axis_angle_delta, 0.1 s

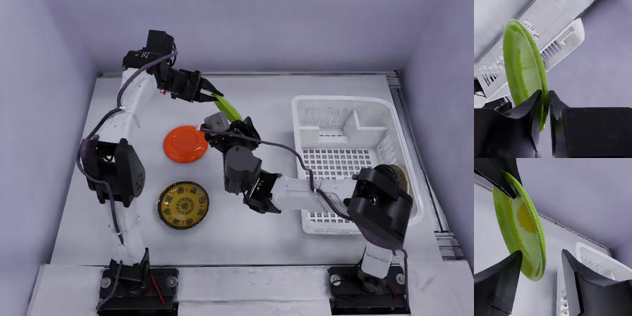R 346 37 263, 100 6 2, 4 -85 53, 48. L 434 96 268, 24 -68 -69, 75 -32 58, 7. Camera -161 48 968, 50 -1 -87, -1 -100 0

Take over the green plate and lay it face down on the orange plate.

right position: -0.6 0.0 0.0; rotation: -0.61 0.31 -0.73 0.5; gripper: 4.8
left position: -0.1 0.0 -0.4; rotation: 0.20 0.94 -0.26 0.9; gripper: 0.0
